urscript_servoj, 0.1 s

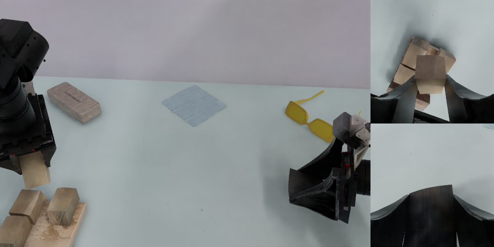R joints -6 95 42 4 -69 -46, 337 -189 96, 32 91 -27, 94 -34 -1, 61. L joints -9 90 75 -56 -15 -33, 321 282 147, 34 20 -92, 46 -89 -3, 38. Camera -34 7 565, 75 3 -67, 5 -100 1
servoj([-0.1074, 1.6630, 0.7372, 0.0643, -1.2090, -0.8081]) # right
rq_move(77) # right
servoj([-0.1633, 1.5767, 1.3065, -0.9826, -0.2641, -0.5789]) # left
rq_move(143) # left

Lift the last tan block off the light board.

rq_move(129) # right
servoj([-0.3383, 1.4226, 1.1532, -0.8649, -0.4288, -0.6908]) # left
rq_move(255) # left
